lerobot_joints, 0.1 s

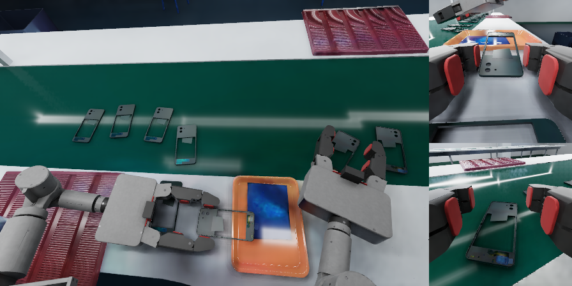R joints -68 106 19 -70 -59 96 90, 584 -219 53, 88 -40 -26, -42 -91 -1, 106. L joints -102 -74 81 -63 -89 105 106, 327 185 23, -5 -98 -21, -100 6 -5, 92. Camera 250 113 615, 48 13 -87, 9 -99 -10
{"right_j1.pos": -67.9, "right_j2.pos": 105.5, "right_j3.pos": 19.1, "right_j4.pos": -69.8, "right_j5.pos": -58.8, "right_j6.pos": 95.6, "right_j7.pos": 90.2, "right_grip.pos": 100, "left_j1.pos": -101.6, "left_j2.pos": -73.5, "left_j3.pos": 81.2, "left_j4.pos": -63.2, "left_j5.pos": -88.5, "left_j6.pos": 104.7, "left_j7.pos": 105.9, "left_grip.pos": 86}

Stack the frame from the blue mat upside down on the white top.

{"right_j1.pos": -67.9, "right_j2.pos": 105.5, "right_j3.pos": 19.1, "right_j4.pos": -69.8, "right_j5.pos": -58.8, "right_j6.pos": 95.6, "right_j7.pos": 90.2, "right_grip.pos": 100, "left_j1.pos": -101.7, "left_j2.pos": -73.5, "left_j3.pos": 81.3, "left_j4.pos": -63.0, "left_j5.pos": -88.5, "left_j6.pos": 104.6, "left_j7.pos": 106.2, "left_grip.pos": 67}
